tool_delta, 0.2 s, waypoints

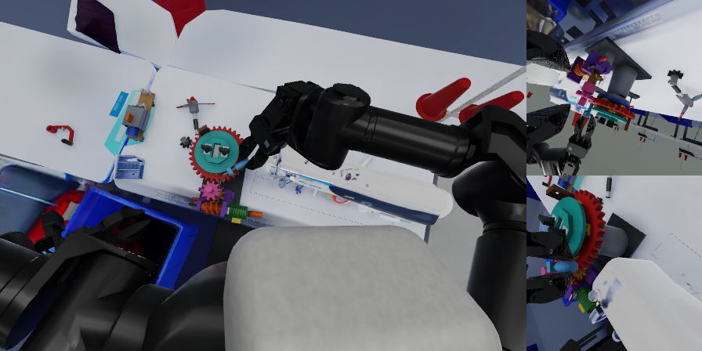R -45 649 172, -43 87 -24, 49 0 -87, 16. L -312 676 28, 81 31 50, 8 -90 43, 48. Camera 863, 0 98 20, 100 0 0

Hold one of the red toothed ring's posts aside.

R500497500498501496484 L500500500500500500501
